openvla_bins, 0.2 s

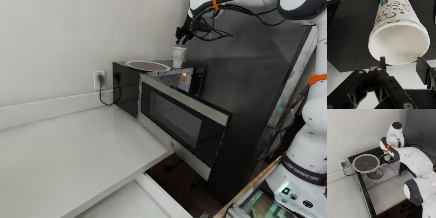R 110 -423 1009, -36 54 76, -85 13 -50, 47. Camera 489, 12 -90 -42

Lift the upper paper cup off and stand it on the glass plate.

126 136 133 128 128 128 136
